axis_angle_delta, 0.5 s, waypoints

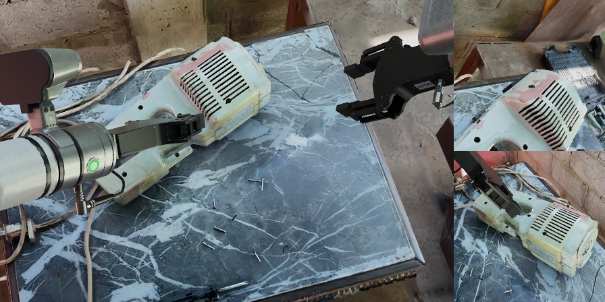R 403 -204 152, 31 53 -79, 87 -49 1, 45. L 429 -19 115, 31 -70 -64, -43 -71 56, 15. Camera 119 21 790, 36 -10 -93, -26 -96 0

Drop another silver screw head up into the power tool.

right position: 0.0 0.0 0.0; gripper: 4.6
left position: -4.8 0.9 -2.1; rotation: 0.41 0.70 0.59 33.2; gripper: 1.5
